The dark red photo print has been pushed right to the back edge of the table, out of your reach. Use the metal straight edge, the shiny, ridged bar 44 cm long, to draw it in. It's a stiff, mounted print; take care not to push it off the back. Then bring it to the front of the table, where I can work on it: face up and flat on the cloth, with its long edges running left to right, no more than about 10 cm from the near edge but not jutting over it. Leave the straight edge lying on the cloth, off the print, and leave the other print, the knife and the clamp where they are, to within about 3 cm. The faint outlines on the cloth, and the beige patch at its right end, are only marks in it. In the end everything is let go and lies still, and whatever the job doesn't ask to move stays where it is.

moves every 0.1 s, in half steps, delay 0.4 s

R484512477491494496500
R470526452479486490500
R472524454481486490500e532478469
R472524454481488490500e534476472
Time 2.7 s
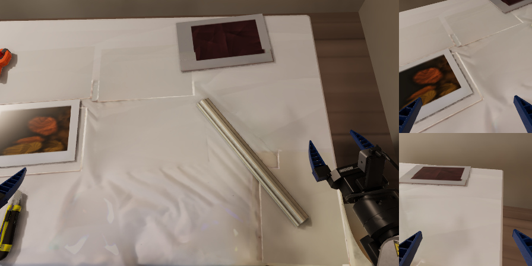C565 R577679324476526593597501525103e574671195 L395653303532557576593499462102e385647196

R463530444478486488500
R468524453482486489500
R470524454481486490500
R465530447477486490500
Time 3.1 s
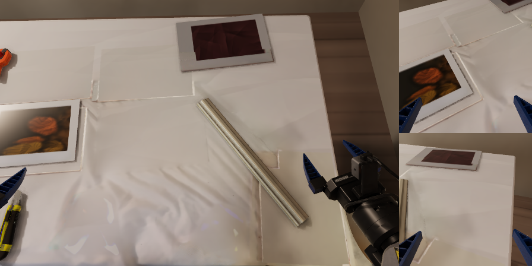C565 R573683316471538588595499532103e578668191 L395653303532557576593499462102e385647196

R470524454481488490500
R468522453481486490500
R468526451481486490500
R469522456483486491500
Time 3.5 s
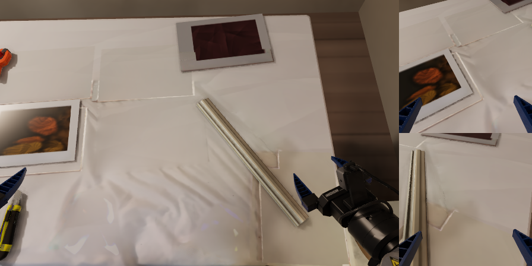C565 R566689306466553578591498541103e582665188 L395653303532557576593499462102e385647196

R483514472489492494500
R488510479491494496500
R486512477491494496500e525484498
R484510479493492495500e529480499
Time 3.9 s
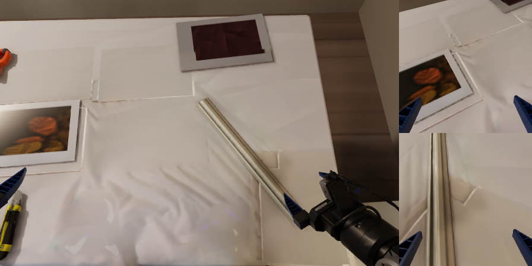C565 R560694297464565567587498549103e586662187 L395653303532557576593499462102e385647196

R488512479493494495500
R489508484492496497500
R490506486494496497500
R492504488496496497500e522482500
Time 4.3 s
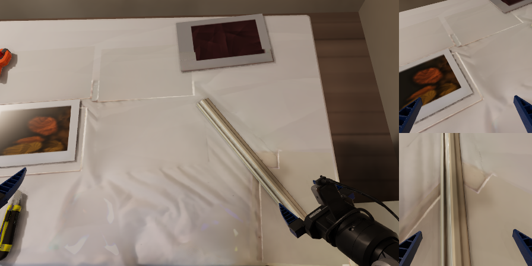C565 R557696292463571560584499554103e589660187 L395653303532557576593499462102e385647196

R492506488496496499500e526478501
R492508486494496497500
R492506488
R495502495
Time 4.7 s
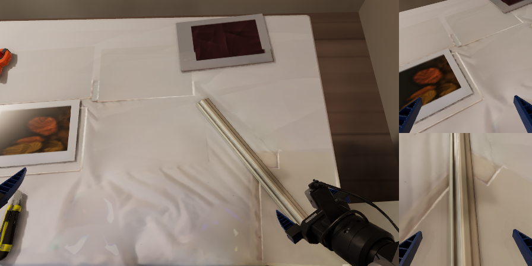C565 R555697289463574557583499555103e591659187 L395653303532557576593499462102e385647196

Re510492500
Re510492502
R498502498
R498502498
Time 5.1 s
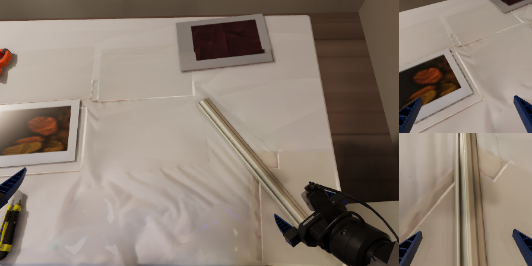C565 R554698287463575554582500557103e594656187 L395653303532557576593499462102e385647196

hold
hold
hold
hold
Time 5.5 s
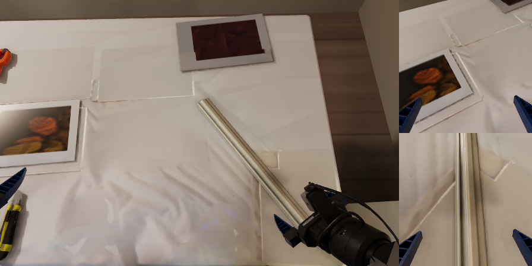C565 R554699287463575554582500557103e595655187 L395653303532557576593499462102e385647196

hold
R509518494500498500466
R516530489500498500466
R519534485498500502479
R512526488
R512524492
R507520493
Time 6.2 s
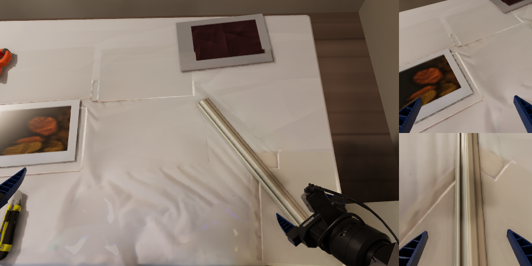C565 R556701286463575554581499558072e595655185 L395653303532557576593499462102e385647196

R505516493
R505512495
R503514496
R501514496
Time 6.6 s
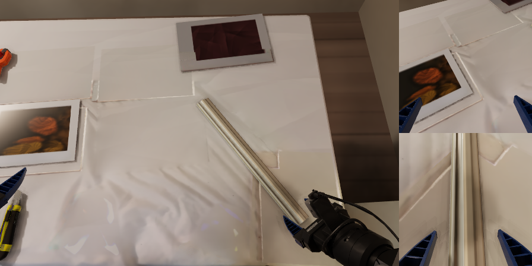C565 R558705285462575554581499558069e594654183 L395653303532557576593499462102e385647196

R501516496
R500512498
R500508498
R501508496
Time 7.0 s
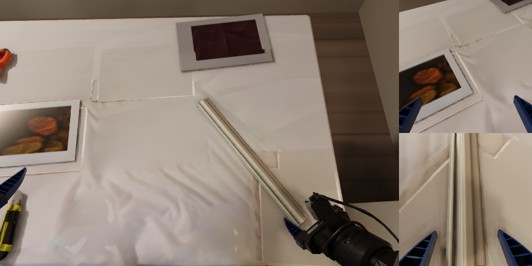C565 R558708284462575554581500558069e593654181 L395653303532557576593499462102e385647196

R503508494
R503508494
R503508494
R503508494
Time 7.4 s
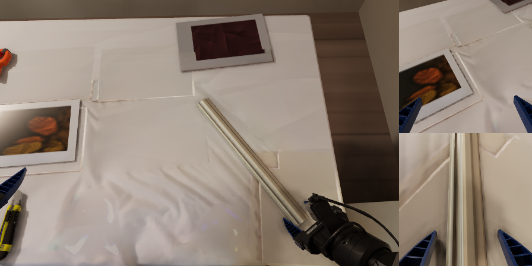C565 R558709284462574555581500558069e593654181 L395653303532557576593499462102e385647196

R503508494
R503508494
R503508494
R503508494
R503508494
R503508494
R503508494
R503510494
R503512494
R503510494
R503510494
R503510494
R503510494
R503510494
R503510494
R503510492
R503510492
R503510494
R503510494
R503510492
R503510492
R503510492
R503506492496500497460
R503502492496500497460
R507502497498500498460
R506502499498502500460
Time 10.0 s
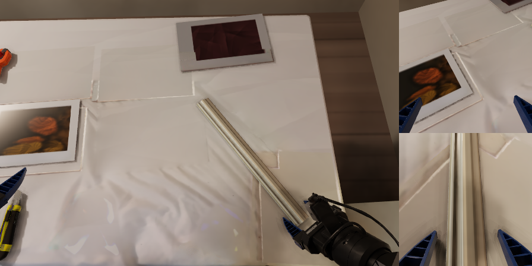C565 R558709284461574555581499558069e593654181 L395653303532557576593499462102e385647196

R506502499498502500460
R506502499498500498460
R506502499
R506502499
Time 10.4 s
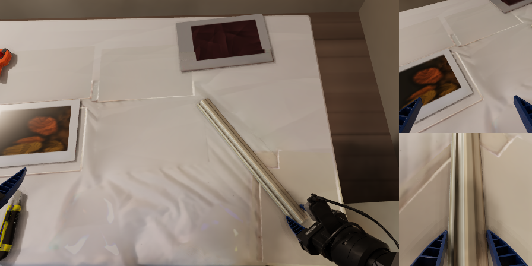C565 R558709284462575554581500558044e593654181 L395653303532557576593499462102e385647196

R504502499
R504502499
R504502499
hold
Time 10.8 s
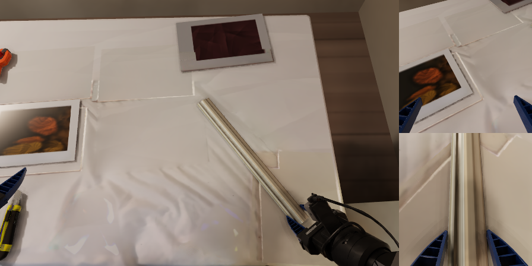C565 R558709284462575554581500558044e593654181 L395653303532557576593499462102e385647196

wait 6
R509500504500504500490
R517498507500510500490
R526498511500514500490
R528498513500514500490
R534498516500518500490
R535498521502520500490
R536498523502520500490
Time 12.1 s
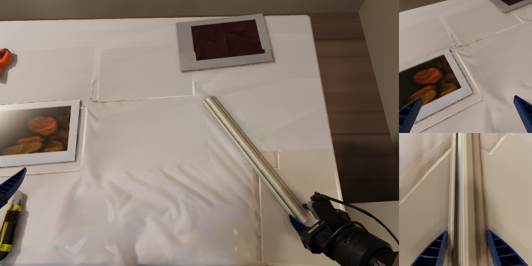C565 R560709284464576555584500555044e593654181 L395653303532557576593499462102e385647196

R500500500500500500490
R500500500500500500490
R492500497
hold
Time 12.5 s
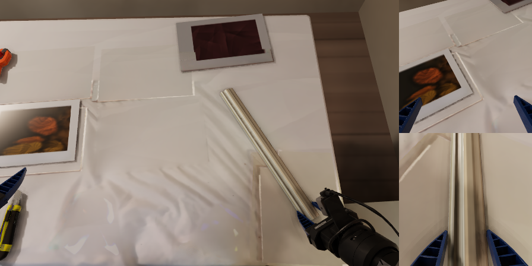C565 R566709286470576558589500546044e592655181 L395653303532557576593499462102e385647196

hold
hold
R503494505502504500490
R509490506504506501490
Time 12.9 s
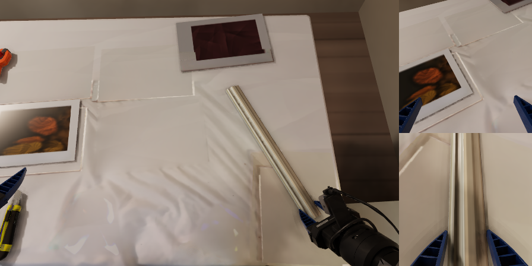C565 R567709287471576558590500544044e591655181 L395653303532557576593499462102e385647196

R513490508504508501490
R514490513504508501490
R515490517504510501490
R521490520502512500490
R522490522502514502490
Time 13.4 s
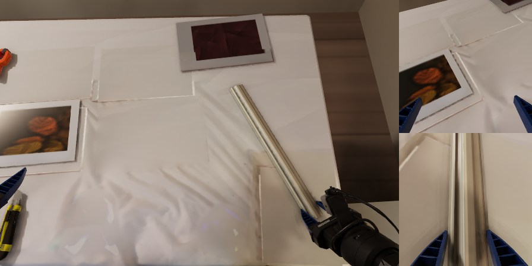C565 R569709287474576559591500541044e591655181 L395653303532557576593499462102e385647196

R526490525504516501490
R527490529504516501490
R526490533504516503490
R526490545504518501490
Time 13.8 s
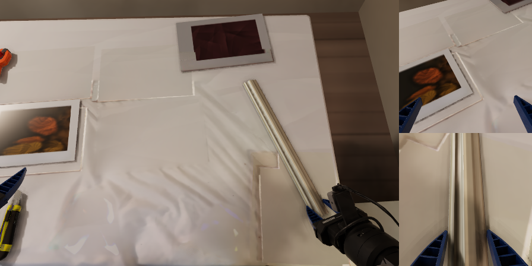C565 R573709289478576561594500534044e590656181 L395653303532557576593499462102e385647196

R523492551504518501490
R508490567504514501490
R498492577504510503490
R491488570504506503490
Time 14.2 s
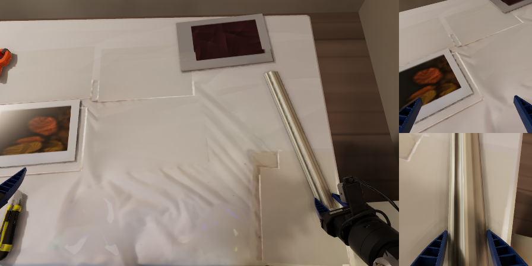C565 R580709294487577563598500520044e589660187 L395653303532557576593499462102e385647196

R491490570
R492490578504502501490
R491488584
R490488555
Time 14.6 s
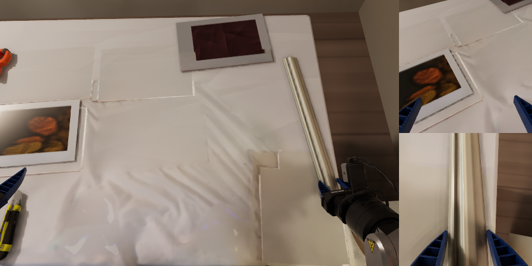C565 R583709305492576564599500512044e588664196 L395653303532557576593499462102e385647196

R492490555e516492548
R494492568e517488562
R493488582504496501490
R490488557504496501490
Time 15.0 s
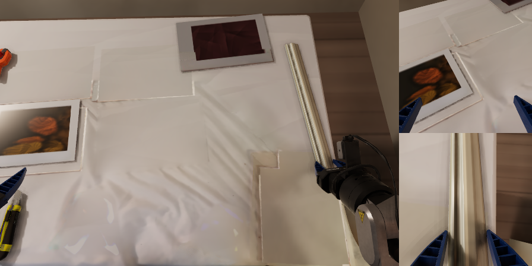C565 R582708318494576564600500510044e589666210 L395653303532557576593499462102e385647196

R491488557504494501490
R491492570502494500490
R491488584504494501490
R491488559504496503490
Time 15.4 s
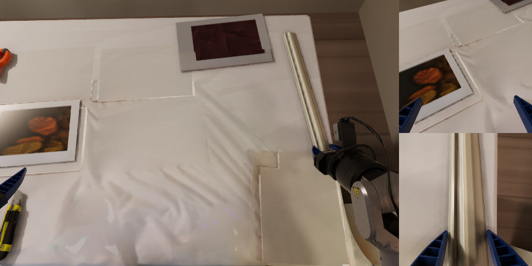C565 R582708329493576564599500510044e590664221 L395653303532557576593499462102e385647196

R491488557504496503490
R493490570504494501490
R491488582504494501490
R491486557
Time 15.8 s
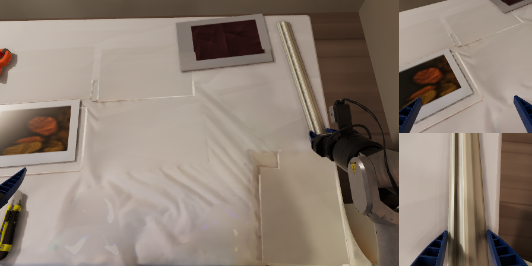C565 R582709341492576564599500513044e590662232 L395653303532557576593499462102e385647196

R490486557504496501490
R490490567502494500490
R489488573502494502490
R489486561504494503490
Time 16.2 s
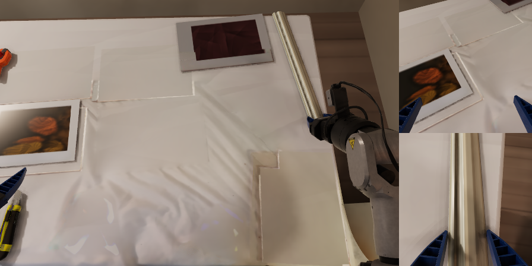C565 R582709353490576564599500516044e587658244 L395653303532557576593499462102e385647196

R489488549
R490490541
R489490537504496503490
R490490531
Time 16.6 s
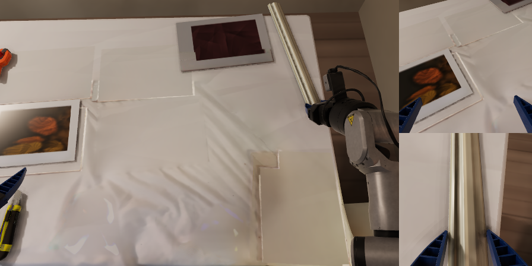C565 R582708365488576563598499520044e584651255 L395653303532557576593499462102e385647196

R491490527
R489490524
R490490523
R490490523502498500490
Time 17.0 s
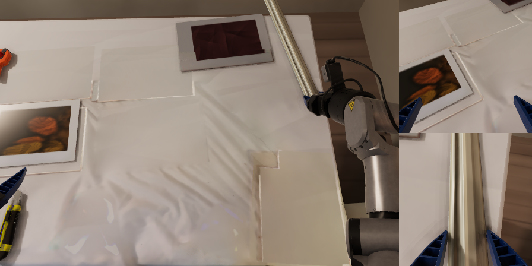C565 R582709370486576563598500521044e581647261 L395653303532557576593499462102e385647196

R492490523
R490490521
R489490514
R490490510
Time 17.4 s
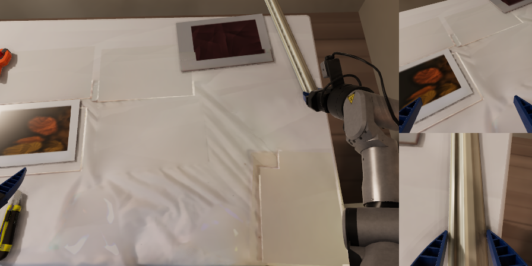C565 R582709374486576563598500522044e579643265 L395653303532557576593499462102e385647196

R492490509
R492490509
R492490509
R492490509
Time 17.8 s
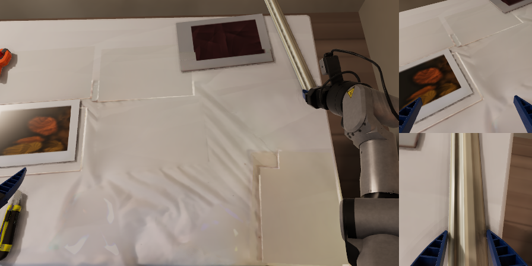C565 R582709375486576563598500522044e577639268 L395653303532557576593499462102e385647196

R495492507
R495494505
R497496504
hold
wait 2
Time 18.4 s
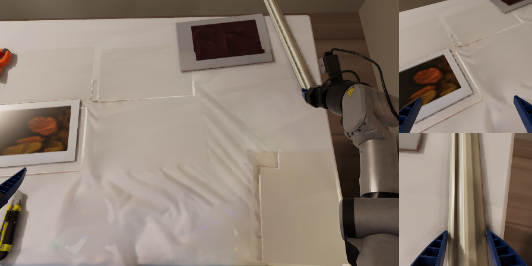C565 R581708376486576564598500522044e577639269 L395653303532557576593499462102e385647196

hold
R499502496500496500490
R497502493500492500490
R498502489500490500490
R500502488500490500490
R498502487500488500490
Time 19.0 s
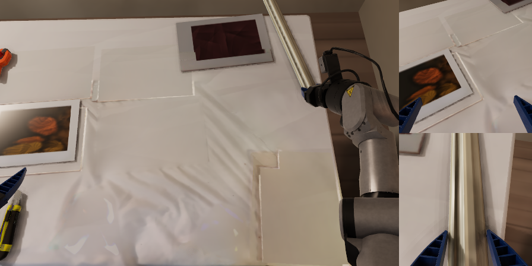C565 R580708376485575564597500523044e577639269 L395653303532557576593499462102e385647196

R494502487498486500490
R493502484498488502490
R492500486500488502490
R496500489500490500490
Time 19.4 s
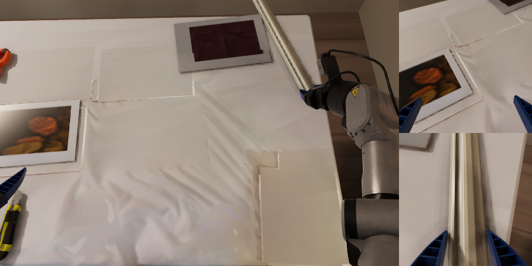C565 R579708375480575563595499531044e578640268 L395653303532557576593499462102e385647196

R498502489498492500490
R496502487500490500490
R494502487500490500490
R498502491
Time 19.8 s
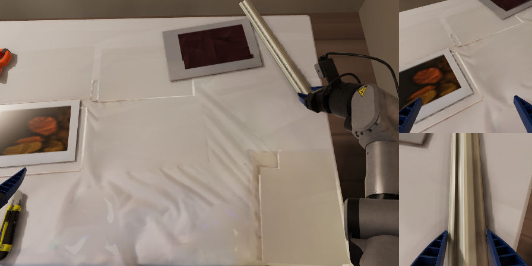C565 R577708373474575561592500540044e579639268 L395653303532557576593499462102e385647196

hold
hold
hold
hold
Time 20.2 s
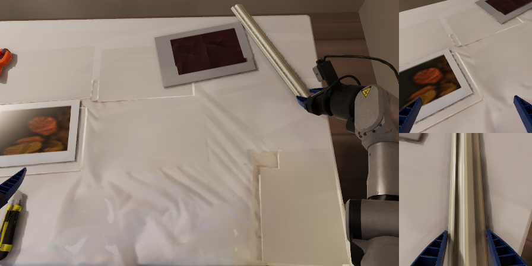C565 R575708371470575559589499546044e579639267 L395653303532557576593499462102e385647196

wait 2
R498500491500494500490
R492500486500488500490
R491500482500484500490
R491500480500484502490
R496500477500484502490
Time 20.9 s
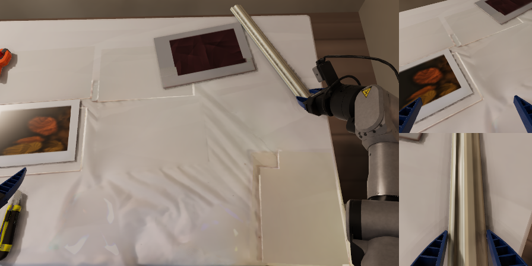C565 R575708370470575558588500547044e580640267 L395653303532557576593499462102e385647196

R498500475500484500490
R501500472500484500490
R503500470500482500490
R508500469500484500490
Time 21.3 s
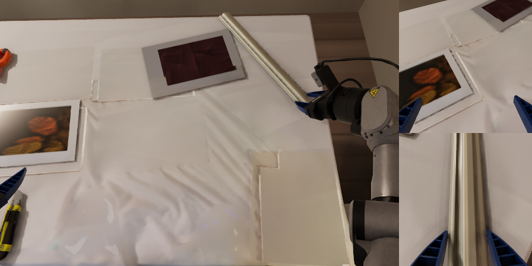C565 R574708366463575555582500557044e581640267 L395653303532557576593499462102e385647196

R508500467500486500490
R511500463500486500490
R513502462500486500490e519504483
R516500458500486500490
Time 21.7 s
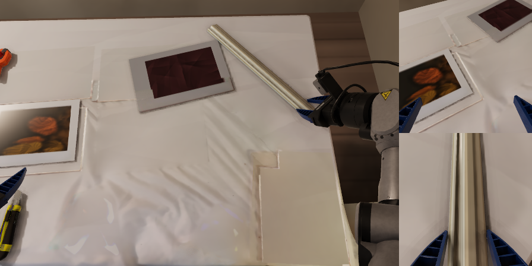C565 R574708360456575549575500566044e583640265 L395653303532557576593499462102e385647196

R517502454498486500490
R517502450500488500490
R520502449500490500490
R519502440500492500490
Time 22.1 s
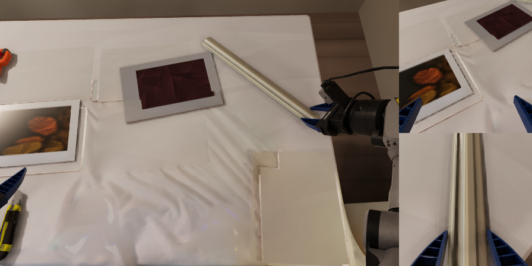C565 R576708353451575545568500574044e587641261 L395653303532557576593499462102e385647196

R517502438
R506502432e546524417
R495502426500502498490e548518405
R498508447
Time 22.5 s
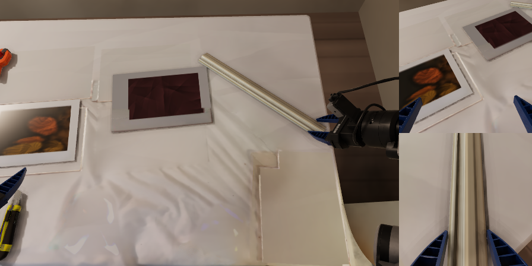C565 R579708343448575540561500579044e593645254 L395653303532557576593499462102e385647196

R469508480498506498490
R440500507500514500490
R438498507502510500490
R442500518502508502490e496504499
